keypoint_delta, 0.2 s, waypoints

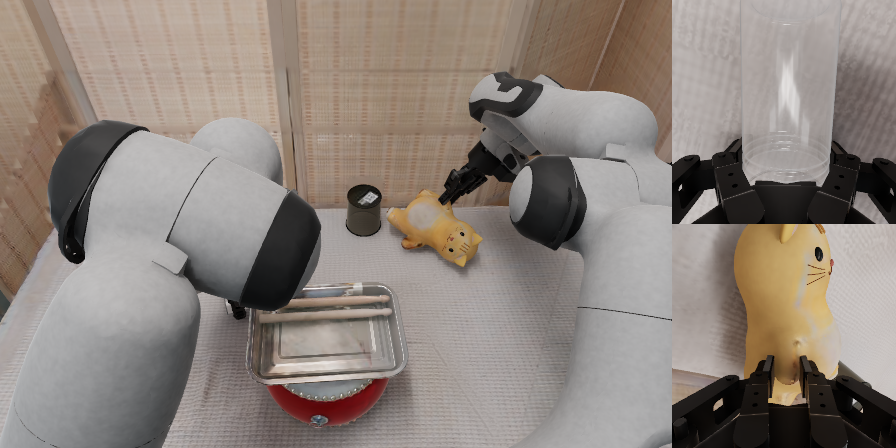R 263 713 827, -52 85 -5, -72 -47 -51, 22. L -224 816 601, 0 100 1, 34 1 -94, 59. Camera 834, -1 69 72, 100 1 0

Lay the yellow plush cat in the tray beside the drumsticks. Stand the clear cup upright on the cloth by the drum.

R500504501484489487515509509 L500499498501500494498501502
